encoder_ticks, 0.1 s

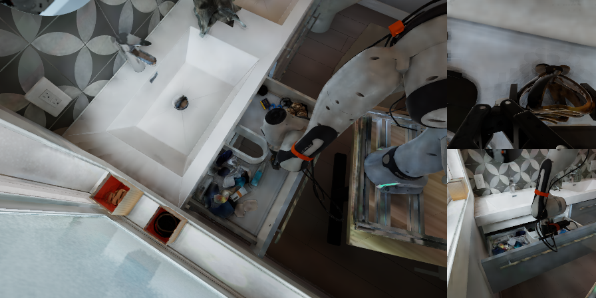R joints 0 36 1 -139 14 158 -7, 371 15 -229, -30 9 -95, 11 99 6, 70. Camera 554 326 751, 7 -29 -95, -97 -23 -1
2045,2453,2058,461,2205,3845,1969,70

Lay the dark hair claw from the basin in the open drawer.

2045,2448,2057,459,2205,3843,1969,30
